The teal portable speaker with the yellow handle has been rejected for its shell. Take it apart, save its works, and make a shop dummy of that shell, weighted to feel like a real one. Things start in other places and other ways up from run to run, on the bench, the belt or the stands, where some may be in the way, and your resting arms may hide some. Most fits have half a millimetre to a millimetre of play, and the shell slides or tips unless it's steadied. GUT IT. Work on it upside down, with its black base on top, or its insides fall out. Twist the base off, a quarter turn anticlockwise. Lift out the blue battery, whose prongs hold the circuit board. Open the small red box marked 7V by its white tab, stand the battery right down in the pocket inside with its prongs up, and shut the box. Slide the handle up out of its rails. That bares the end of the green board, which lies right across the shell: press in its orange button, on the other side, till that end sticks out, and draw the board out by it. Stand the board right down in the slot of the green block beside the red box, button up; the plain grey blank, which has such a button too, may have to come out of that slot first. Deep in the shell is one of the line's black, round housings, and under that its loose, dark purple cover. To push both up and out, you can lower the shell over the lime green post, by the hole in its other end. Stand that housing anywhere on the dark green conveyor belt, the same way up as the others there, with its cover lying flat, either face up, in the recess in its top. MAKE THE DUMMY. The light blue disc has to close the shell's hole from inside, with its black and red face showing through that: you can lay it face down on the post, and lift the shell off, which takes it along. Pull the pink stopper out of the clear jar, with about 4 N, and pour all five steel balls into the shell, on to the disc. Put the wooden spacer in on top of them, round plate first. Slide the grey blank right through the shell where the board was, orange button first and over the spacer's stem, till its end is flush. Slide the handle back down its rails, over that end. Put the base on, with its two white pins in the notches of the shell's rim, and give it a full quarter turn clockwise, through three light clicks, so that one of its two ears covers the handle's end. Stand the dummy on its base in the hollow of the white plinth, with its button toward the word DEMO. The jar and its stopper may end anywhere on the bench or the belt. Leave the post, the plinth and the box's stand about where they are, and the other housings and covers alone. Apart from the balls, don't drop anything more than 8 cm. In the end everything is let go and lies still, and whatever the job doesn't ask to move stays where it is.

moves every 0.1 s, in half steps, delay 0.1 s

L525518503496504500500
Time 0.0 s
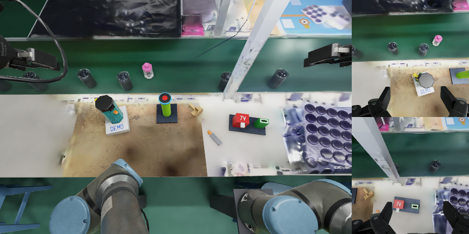C565 R595585326502588547600498499088 L410587326500589546600501498087

L550534509492508503500
L587558515486514504500
L603570518482518504500
L620582520479520504486
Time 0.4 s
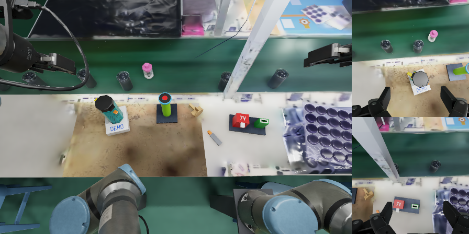C565 R595585326502588547600498499088 L420594327501591540600502492087

L623584520477520505486
L626584521478520506488
L624584522478522506500
L624584522480522505500
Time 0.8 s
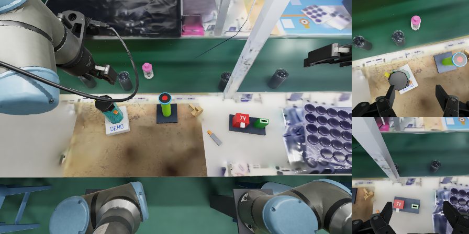C565 R595585326502588547600498499088 L443609331503596527598503479073

L624584522479522504500
L624582522480520505500
L624582522480520505500
L619578521480520505500
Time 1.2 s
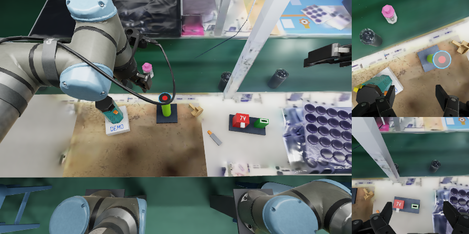C565 R595585326502588547600498499088 L466625335502599513594502465073

L611574520482518504500
L585556516486514504500
L564542512489510502500
L530518507494506501500
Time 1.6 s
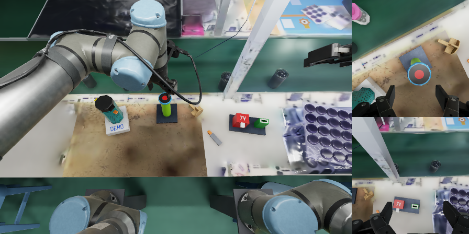C565 R595585326502588547600498499088 L483637338501600502590501456073

L514508503
hold
hold
hold
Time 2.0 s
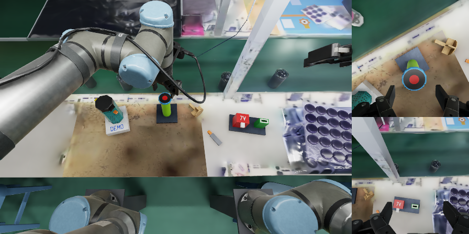C565 R595585326502588547600498499088 L487639338500600500589500454073

L500528500
L500554500
L501568497
L500558500
L499534498
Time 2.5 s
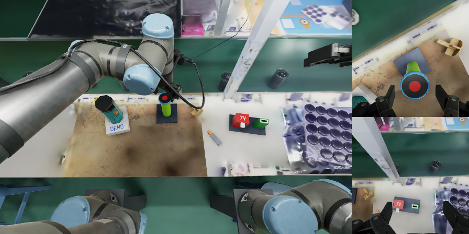C565 R595585326502588547600498499088 L487647339500600500589500454073

L500516500
L500502500500500500460
L500500500500500500460
L499500498500500500460
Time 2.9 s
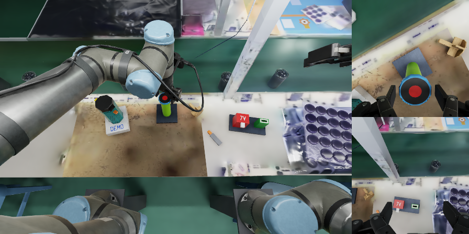C565 R595585326502588547600498499088 L487651339500600500589500454064

L499500498500500500460
L499500498500500500460
L500500500500500500460
hold
